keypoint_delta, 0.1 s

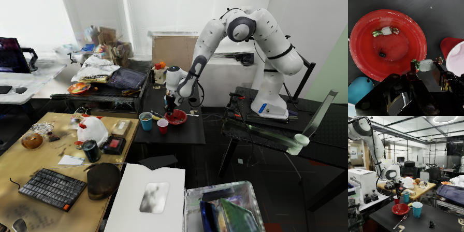R -24 790 978, -6 100 5, -60 0 -80, 29. Camera 926, 0 64 76, 100 0 0

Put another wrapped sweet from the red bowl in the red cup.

R486480472484499481514499531
